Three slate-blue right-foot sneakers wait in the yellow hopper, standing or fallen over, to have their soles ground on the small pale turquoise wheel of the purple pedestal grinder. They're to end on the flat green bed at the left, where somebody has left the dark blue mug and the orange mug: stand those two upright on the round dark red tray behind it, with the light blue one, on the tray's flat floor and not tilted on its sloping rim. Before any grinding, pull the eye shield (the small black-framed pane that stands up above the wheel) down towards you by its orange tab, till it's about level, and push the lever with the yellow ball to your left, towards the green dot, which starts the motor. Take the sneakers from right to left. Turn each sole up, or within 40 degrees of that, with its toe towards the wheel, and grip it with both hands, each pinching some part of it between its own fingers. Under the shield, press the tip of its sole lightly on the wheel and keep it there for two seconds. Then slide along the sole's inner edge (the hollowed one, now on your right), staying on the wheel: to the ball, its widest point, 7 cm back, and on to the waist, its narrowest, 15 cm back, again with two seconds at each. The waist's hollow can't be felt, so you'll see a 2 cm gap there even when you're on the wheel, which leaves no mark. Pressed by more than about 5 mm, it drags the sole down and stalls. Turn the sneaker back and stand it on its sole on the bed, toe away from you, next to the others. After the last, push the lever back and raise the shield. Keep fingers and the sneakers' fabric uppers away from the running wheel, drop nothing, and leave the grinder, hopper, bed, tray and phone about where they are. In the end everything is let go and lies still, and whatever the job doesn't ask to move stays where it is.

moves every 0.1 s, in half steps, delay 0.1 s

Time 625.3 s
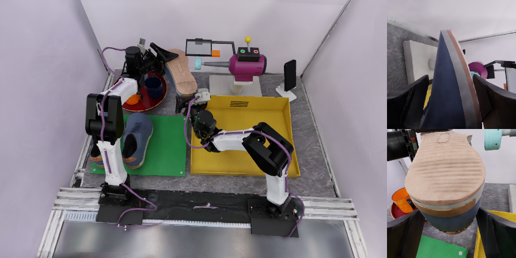C560 R494675400471486595593520531076 L480665440567511574528405489068

R489502490499500498507 L485516490491500501490
R496508493499502491500 L483524499492496502490
R501514495498504489500 L480530505490492503490
R502516496499504487500 L477532509490490503490
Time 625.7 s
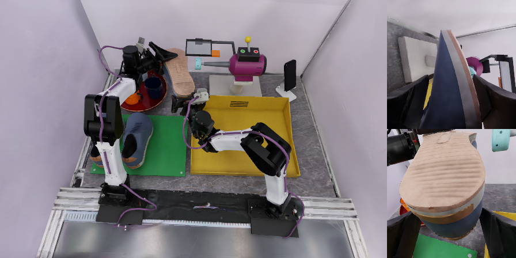C560 R491674399470485594591525533084 L480663437570509570525404487068

R506528487499504487500 L478532511491488505490
R508542479499504487500 L478528511493490504490
R516546460500502488500 L479524512494490506490
R522546447500502488500 L480518514496490505490
